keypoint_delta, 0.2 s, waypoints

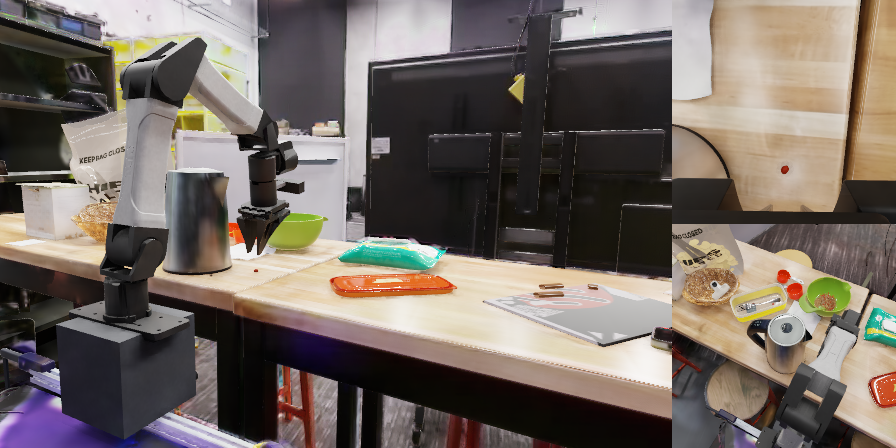R -172 195 970, 1 97 23, 90 9 -43, 24. Camera 252, 0 14 99, 100 -2 0

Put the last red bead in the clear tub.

R499503504498500505506501499
